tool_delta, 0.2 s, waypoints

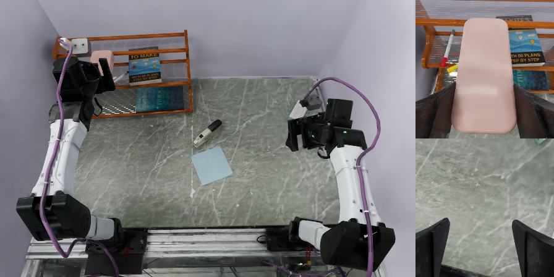R 317 744 433, -19 76 62, 96 1 28, 79. L -346 606 585, -11 28 96, 99 0 11, 70. Camera 952, 1 86 50, 100 -1 0

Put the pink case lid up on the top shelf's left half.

R500501500500499501501 L508500503500504499459
